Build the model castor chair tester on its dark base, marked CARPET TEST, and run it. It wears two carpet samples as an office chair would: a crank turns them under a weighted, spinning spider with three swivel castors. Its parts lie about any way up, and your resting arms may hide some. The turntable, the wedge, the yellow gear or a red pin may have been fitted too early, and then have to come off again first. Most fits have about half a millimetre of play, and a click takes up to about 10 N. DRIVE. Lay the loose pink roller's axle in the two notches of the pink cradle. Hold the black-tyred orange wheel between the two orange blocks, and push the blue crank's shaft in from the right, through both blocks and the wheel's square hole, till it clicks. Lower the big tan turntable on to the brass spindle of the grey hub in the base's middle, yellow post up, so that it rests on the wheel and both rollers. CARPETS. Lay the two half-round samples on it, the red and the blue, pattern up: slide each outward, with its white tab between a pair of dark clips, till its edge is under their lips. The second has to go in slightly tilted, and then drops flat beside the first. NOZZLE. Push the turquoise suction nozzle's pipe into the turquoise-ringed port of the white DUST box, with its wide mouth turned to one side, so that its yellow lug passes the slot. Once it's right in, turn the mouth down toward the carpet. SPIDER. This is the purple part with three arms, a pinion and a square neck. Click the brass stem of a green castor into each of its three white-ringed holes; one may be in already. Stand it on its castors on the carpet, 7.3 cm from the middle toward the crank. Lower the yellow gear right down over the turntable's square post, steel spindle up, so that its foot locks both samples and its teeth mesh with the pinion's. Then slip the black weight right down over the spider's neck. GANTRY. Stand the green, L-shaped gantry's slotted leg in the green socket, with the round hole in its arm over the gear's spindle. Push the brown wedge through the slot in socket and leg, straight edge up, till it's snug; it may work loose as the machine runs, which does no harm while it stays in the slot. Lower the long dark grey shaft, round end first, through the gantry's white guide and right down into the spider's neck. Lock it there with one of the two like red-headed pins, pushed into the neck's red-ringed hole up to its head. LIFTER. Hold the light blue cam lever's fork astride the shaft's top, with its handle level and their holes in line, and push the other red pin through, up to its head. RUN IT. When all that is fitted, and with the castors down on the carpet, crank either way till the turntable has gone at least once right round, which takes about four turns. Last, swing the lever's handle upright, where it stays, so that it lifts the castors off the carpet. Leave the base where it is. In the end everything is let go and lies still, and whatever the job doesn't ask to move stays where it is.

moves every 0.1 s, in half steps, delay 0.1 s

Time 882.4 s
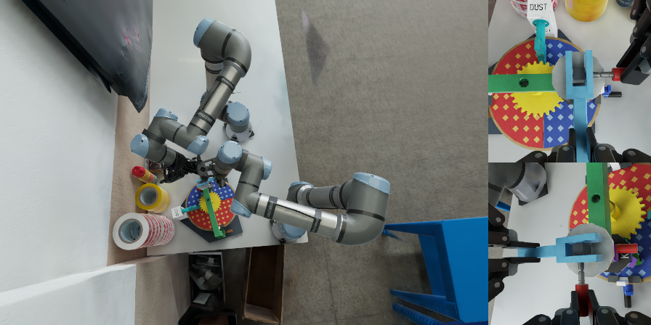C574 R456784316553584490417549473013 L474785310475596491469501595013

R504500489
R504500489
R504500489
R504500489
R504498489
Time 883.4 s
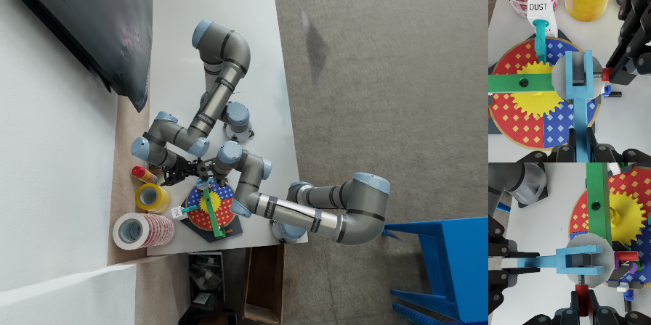C574 R457784313553584490417549474013 L474785310475596491469501595013

R503500490
R503500490
R502500492
R502500492
R502500492
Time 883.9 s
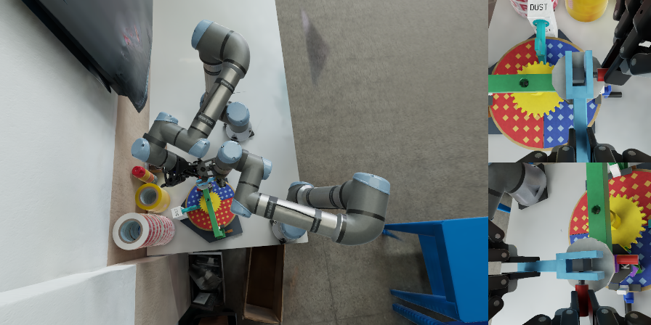C574 R457784312553584490417549474013 L474785310475596491469501595013

R502500492
R502498492
R502498492
R502500492
R502500492
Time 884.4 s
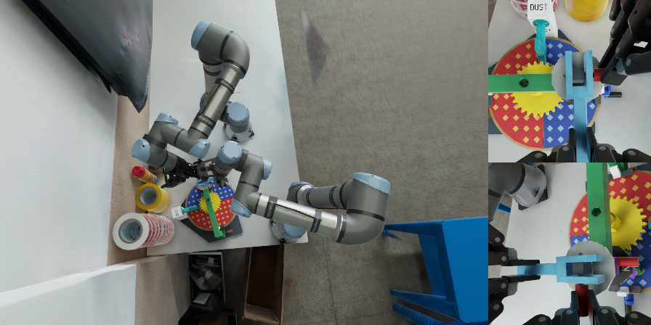C574 R457784311553584490417549474013 L474785310475596491469501595013

R502500492
R502500492
R502500492
R502498492
R502498492
R502498494
R502498494
R502498494
R502498494
R500500500
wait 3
R500500500500500500514 L500500500500500500514
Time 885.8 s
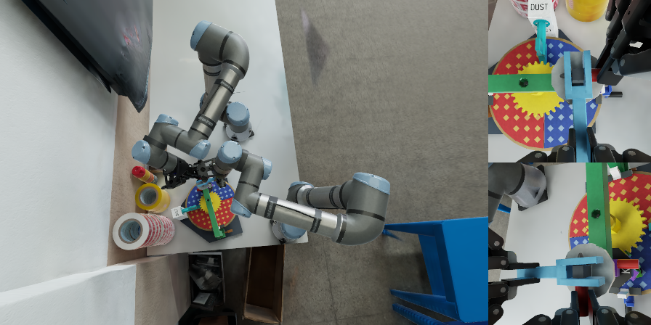C574 R458784310553584490417549474013 L474785309475596491469501595013

R500500500500500500510 L500500500500500500510
R500500500500500500510 L500500500500500500510
R500500500500500500510 L500500500500500500510
R500500500500500500509 L500500500500500500509
hold
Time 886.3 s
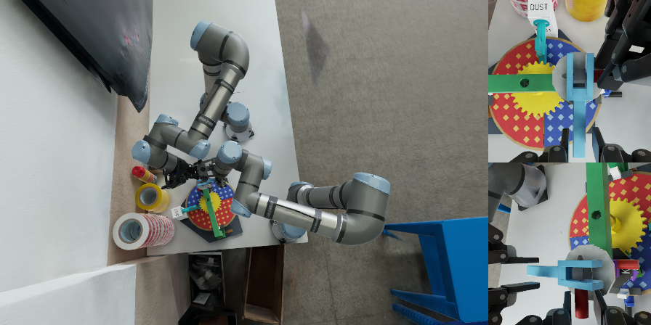C574 R458784310553584490417549474024 L474785309475596491469501595024

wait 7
R493488502 L502494501
R487476502 L504486501
R482470503 L504484501
R480470502 L504484501
R482474503 L503486503
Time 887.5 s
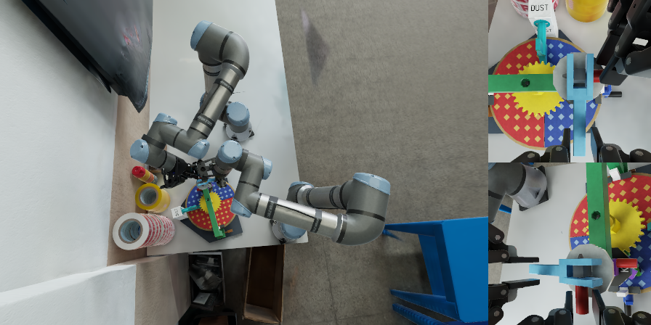C574 R457782311553584490417549474022 L474784309475596491469501595023

R482476503 L503488503
R484480503 L503490503
R487482502 L502492501
R489484503 L502492501
R489486501 L502492501
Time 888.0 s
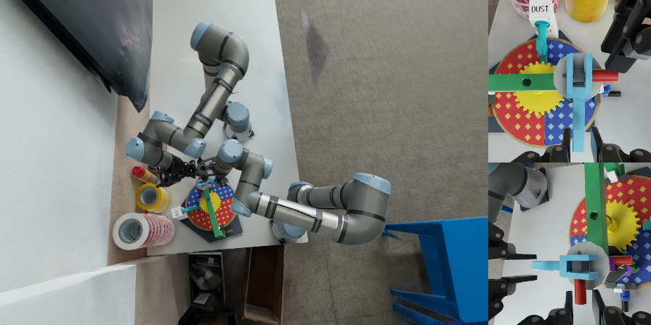C574 R454779311553584490417549474022 L474782310475596491469501595023

R491486501 L502494501
R491488501 L502494501
R491490501 L502496501
R493490502 L502496501
R493492502 L502496501
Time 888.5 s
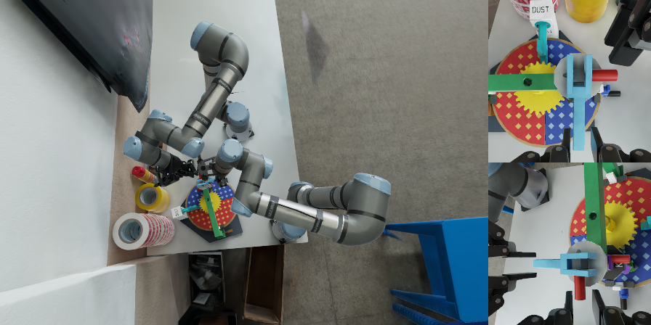C574 R453777311553584490417549474022 L475781310475596491469501595023

R494492500 L502496501
R494492500 L502496501
R494492500 L502496501
R494494500
R496494501
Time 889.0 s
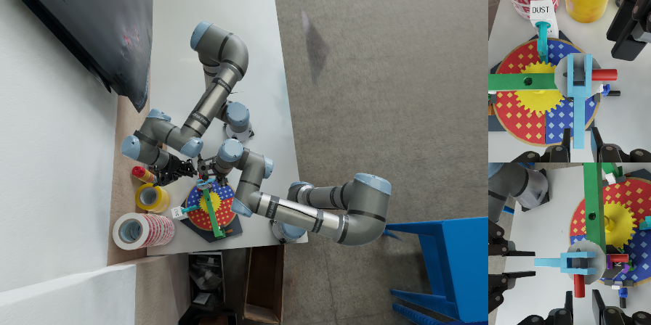C574 R452775311553584490417549474022 L475781310475596491469501595023

R496494501 L500498500
R496494501
R496494501 L500498500
R493492502
R496494501 L500498500
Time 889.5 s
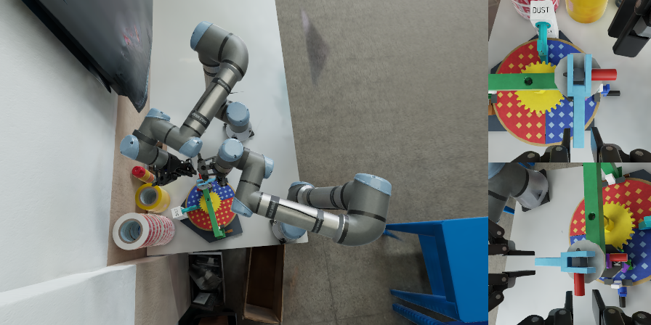C574 R452775312553584490417549474022 L475780310475596491469501595023

R496496501
hold
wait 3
L507498492503496499500
L512494481505490497500
L517492472507486498500
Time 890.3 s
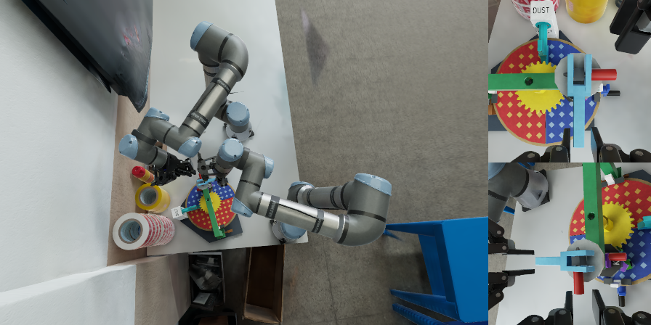C574 R451774312553584490417549474022 L475780310475596491469501595023

L522492465509482497500
L525492462509482497500
L525492462509482497500
R499508510499500504512 L518492462508482496500
R500514519497498510512 L511494459506482495500
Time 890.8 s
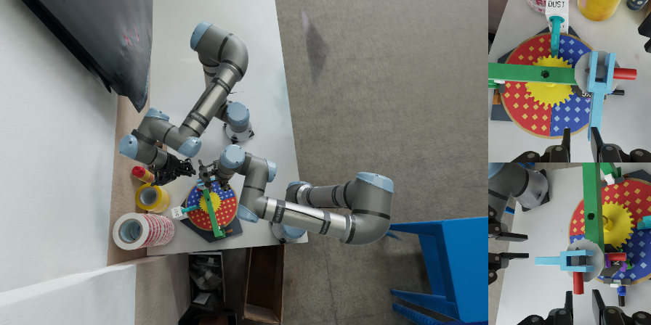C574 R451774312553584490417549474022 L478778305477597493461497592023

R499522529496498513512 L506494460506482495500
R499526535493498517512 L502494459506482495500
R499530537492498518507 L501492458506482495500
R501530538492498518500 L498492460506482495500
R500528534493498517500 L497494463505484497500
